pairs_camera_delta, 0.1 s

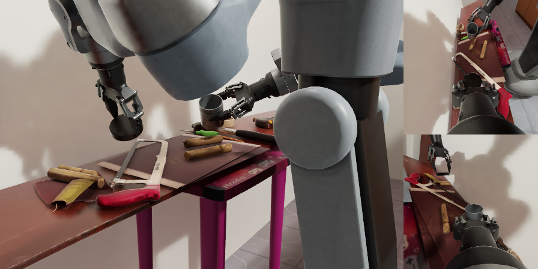R 26 -65 1077, -90 37 24, -10 -71 70, 66. L -163 -20 844, 6 68 73, 73 47 -50, 71. Camera 296, 0 -97 -24

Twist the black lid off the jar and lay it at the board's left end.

R: position x=+10 y=+4 z=+1 rotation rx=-3.5 ry=+0.9 rz=+0.6 grip=-42 | L: position x=-20 y=+11 z=-24 rotation rx=-3.4 ry=+0.4 rz=+0.5 grip=-41
